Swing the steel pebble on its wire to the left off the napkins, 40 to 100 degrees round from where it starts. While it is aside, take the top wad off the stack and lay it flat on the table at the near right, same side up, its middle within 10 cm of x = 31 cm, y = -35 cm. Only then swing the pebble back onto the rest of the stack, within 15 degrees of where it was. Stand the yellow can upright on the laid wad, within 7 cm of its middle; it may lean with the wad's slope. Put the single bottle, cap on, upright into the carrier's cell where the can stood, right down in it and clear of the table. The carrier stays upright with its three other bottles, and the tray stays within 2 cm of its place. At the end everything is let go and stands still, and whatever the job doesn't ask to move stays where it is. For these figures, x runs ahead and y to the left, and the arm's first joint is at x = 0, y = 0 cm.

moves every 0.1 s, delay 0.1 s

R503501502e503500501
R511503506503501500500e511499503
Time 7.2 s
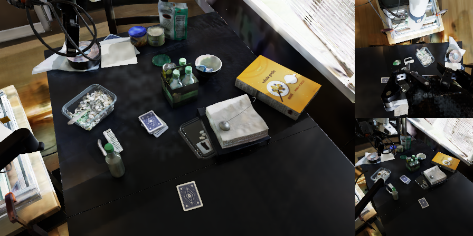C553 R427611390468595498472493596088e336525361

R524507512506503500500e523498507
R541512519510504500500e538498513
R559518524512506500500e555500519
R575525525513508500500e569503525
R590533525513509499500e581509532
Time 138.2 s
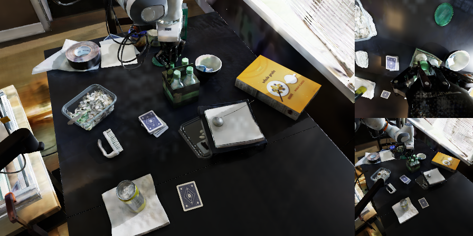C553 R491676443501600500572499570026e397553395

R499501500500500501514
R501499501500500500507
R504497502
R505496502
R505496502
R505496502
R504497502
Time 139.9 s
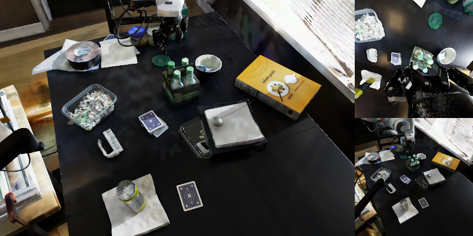C553 R492652443501600500572499570074e391546392

R496496499500499501510
R498504499
R499505499
R500505500
R500505500
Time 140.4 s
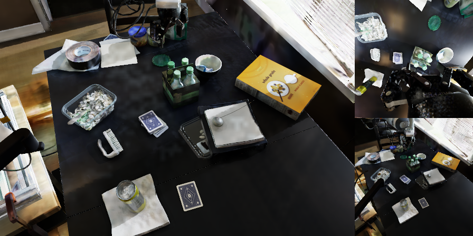C553 R491648443500600500572500570088e389544391

R500504500
R500502500
hold
hold
hold
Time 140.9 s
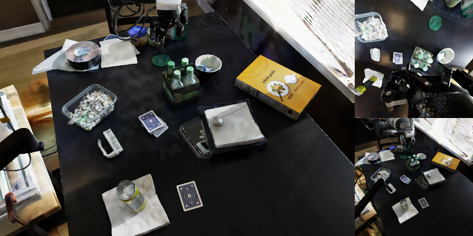C553 R491649443499600500571500570088e390544391

R504501486500497499460
R508503471500494498460
R508503470500494498460
R508507463500492498460
R507510461500490498460
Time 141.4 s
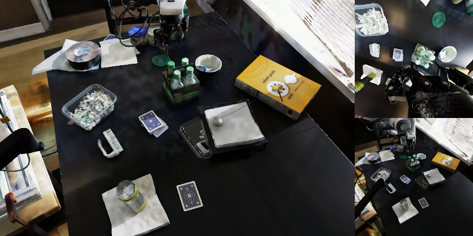C553 R494651435500600499567500574057e390544390

R507512457500488497460
R504509464500490497460
R505512465500488497462
R505515465499486497471
R507518462499484497481
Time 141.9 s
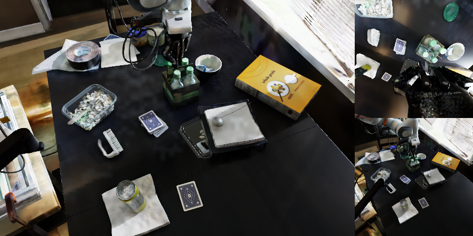C553 R497657422502600500555499583011e392544386

R506516468499487497490
R508518467499486497500
R511521467498485496500
R513526464498484496500
R512522470498487496500
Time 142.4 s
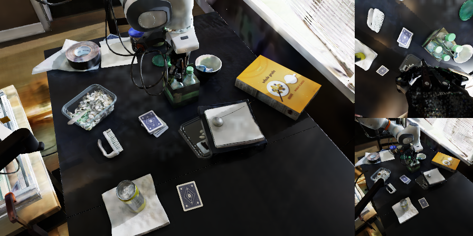C553 R500664410505600500540498592000e394545382

R513523468498486496500
R514523467498485496500
R515524463498483496500
R513520470498486496500
R513520469499486496500
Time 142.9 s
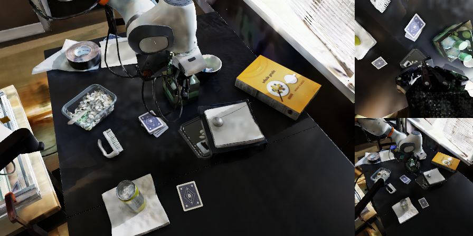C553 R504672398508600501526497597000e398548379

R514520469499484496500
R515522466499483496500
R513518472499486497500
R514519472499486497500
R516520472500485496500
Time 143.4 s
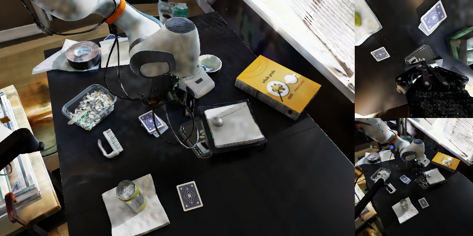C553 R508680385511599501509498600000e402551374

R519522469500483495500
R517519474500486496500
R519523476500487496500
R521527480500488496500
R522529483500488496500
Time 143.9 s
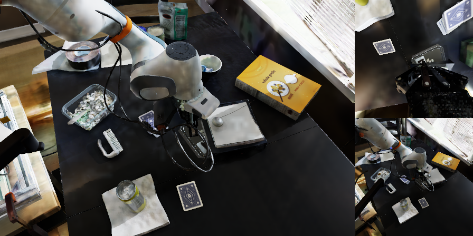C553 R511688372514599503491498600000e407556368

R521528485500490497500
R520527490500492497500
R519523495500494498500
R517519500500496498500
R516515502500497498500
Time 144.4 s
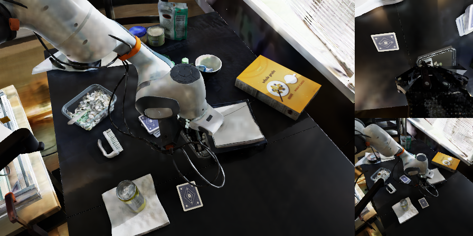C553 R514698367515599504482499598000e411563365

R514512502500497498500
R513511501500497498500
R512510501500498498500
R512510501501498498500
R512510500501498498500
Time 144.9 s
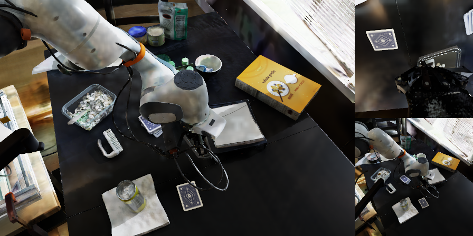C553 R516703367515599504481499598000e414567364

R511507500501498498500
R510504501
R509501502
R508500502
R508499502
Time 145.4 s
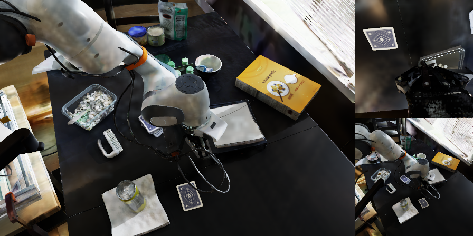C553 R517704367515599504480499598000e415569364

R506500501
R504501500
R502501500
hold
hold
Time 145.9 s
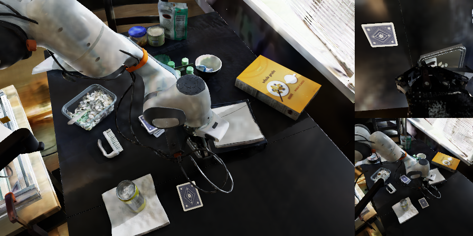C553 R519704367516599505478499598000e415570362

hold
hold
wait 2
R504499502
R508500503
R511500504
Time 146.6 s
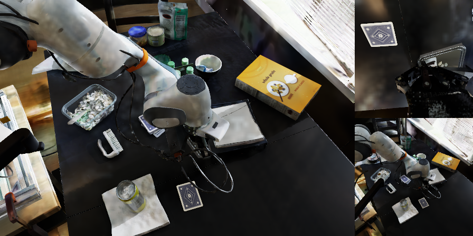C553 R520704367517598505479499598000e415571362

R511501505
R510502505
R509502505
R509502504
R510502505
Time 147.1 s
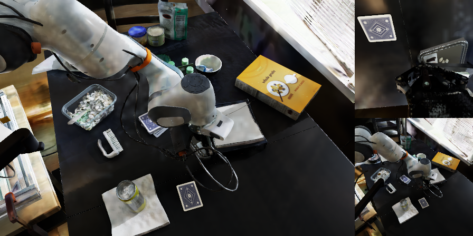C553 R523704368518598505479499598000e416573362

R509503505
R505504504
R500500500500500500500
hold
hold
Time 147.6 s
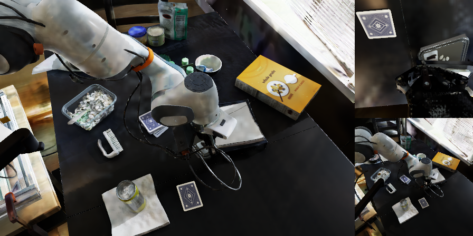C553 R525703368518598505479499598000e417574363

hold
R496499499
R493497499499500502500
R493497498
R490497497
R487497497
R486497496
R484497496
R481498495
R481498494
R481499494
R481501494
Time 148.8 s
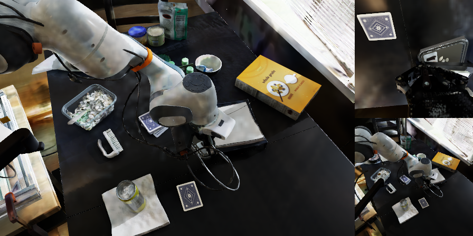C553 R524703368518598505479499598000e416573363

R483501494
R485503495
R489502495
R491501496
R492503496
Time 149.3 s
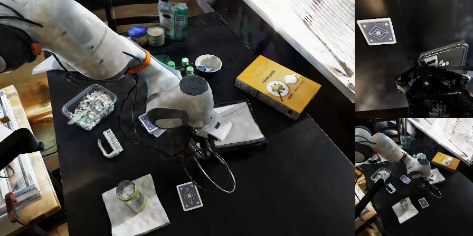C553 R521706368517598505480498598000e416573362

R493505496
R494505496
R495504497
R495502497
R498501498
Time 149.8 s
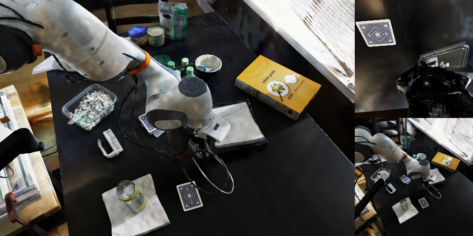C553 R520707367517598505480498598000e416573362

R502500498
R502500498
R505500499
R508501500
R507501500
R508502501
R508502502
R507502503
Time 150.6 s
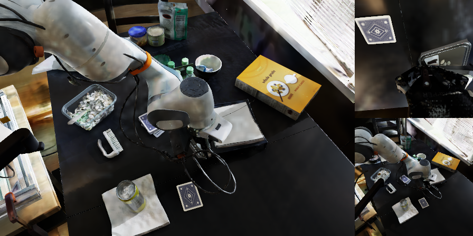C553 R523707367518598505480499598000e417574362

R508501503
R511501504
R512500504
R511500504
R510500503
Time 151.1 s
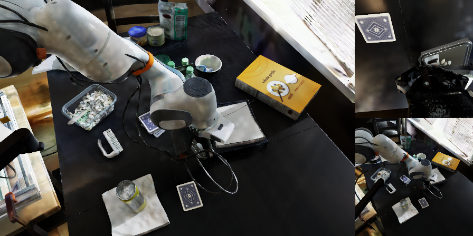C553 R524707368517598505480498598000e417575362

R508499503
R507499503
R507499503
R506499503
R504500502
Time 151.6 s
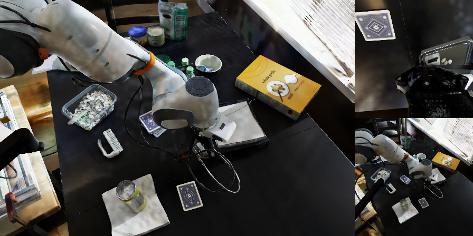C553 R525707368517599505479499598000e418576363

R502500501
hold
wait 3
R491495497
R483490495
R476476493
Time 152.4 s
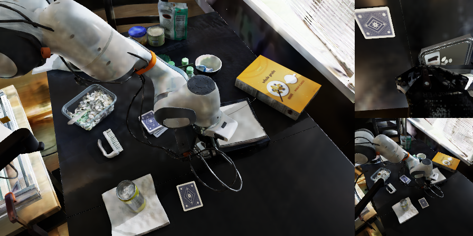C553 R526707368517599504479499598000e417575364

R469461491
R463446490500500501540
R459436490500500501540
R455432490500499502540
R452432490500499503540
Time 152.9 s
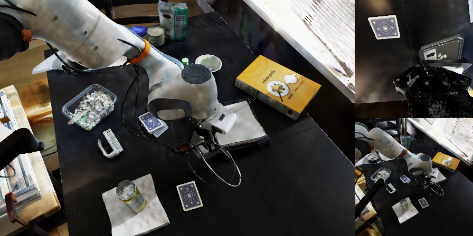C553 R524691366520598504481500598021e412565364

R451437490500498504540
R452442491501498504540
R457461493501498504540
R463479495501497503540
R469493496500496503532
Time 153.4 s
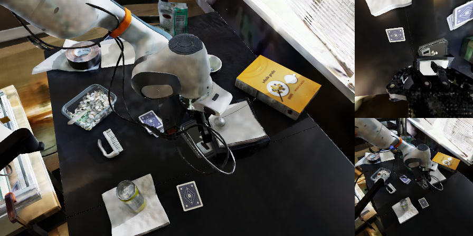C553 R517672364519598503483500598065e402551364

R474501497500496503524
R477502498500496503515
R480500498500496502506
R482499498500497502500
R485498499
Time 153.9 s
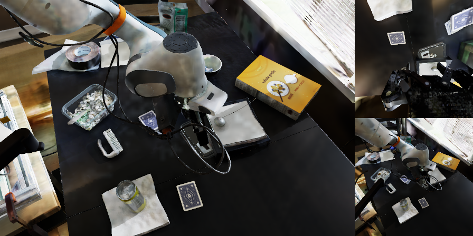C553 R513672364518598503481500598089e400549363

R490499501
R494500502
R498501502
R501502501
R503502500
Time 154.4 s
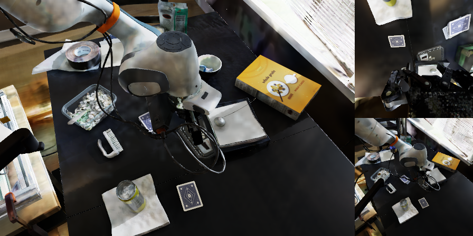C553 R509671364516599504479500598089e398547363

R503501499
R503501499
R503501500
R503501500
R503501500
R503501500
R504501500
R504501500
R503501500
R503502500
R502502500
R502502500
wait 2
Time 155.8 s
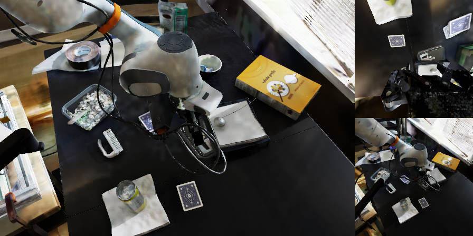C553 R510672364517599504479499598089e398547363

hold
hold
hold
hold
hold
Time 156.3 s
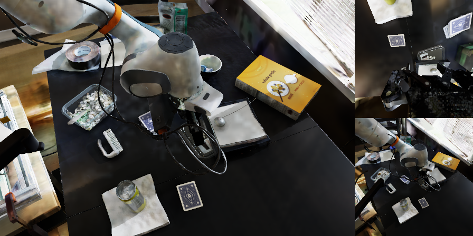C553 R510672364517599504479499598089e398547363

hold
hold
hold
hold
hold
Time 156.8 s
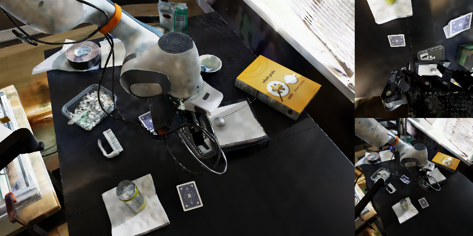C553 R510672364517599504479499598089e398547363

hold
hold
hold
hold
hold
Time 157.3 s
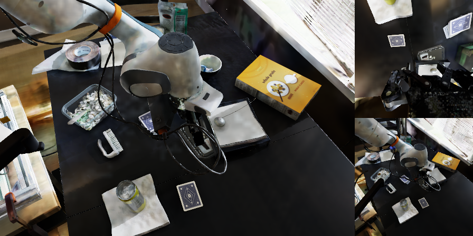C553 R510672364517599504479499598089e398547363

done
